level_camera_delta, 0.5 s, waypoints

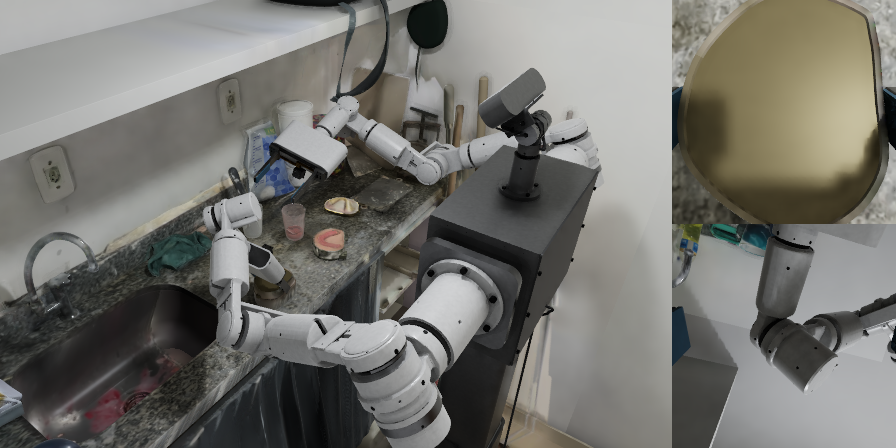R -136 637 1083, -53 30 -79, 85 24 -47, 94. L -164 894 1053, 27 87 42, 83 1 -56, 87. Camera 948, 0 56 83, 100 0 0

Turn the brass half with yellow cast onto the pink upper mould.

R500500500 L499501500499500503460
